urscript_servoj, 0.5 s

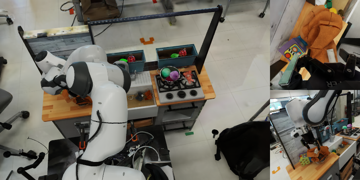R joints -12 57 38 -96 -59 127 -63, 611 205 145, 4 -20 -98, -87 -49 6, 86. Camera -139 -80 1271, 53 -6 -84, -12 -99 0
servoj([-0.2050, 0.9896, 0.6712, -1.6688, -1.0314, 2.2237, -1.1006])
rq_move(8)

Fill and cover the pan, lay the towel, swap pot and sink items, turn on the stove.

servoj([-0.3213, 0.8323, 0.7318, -1.7939, -0.9301, 2.2115, -1.0164])
rq_move(25)
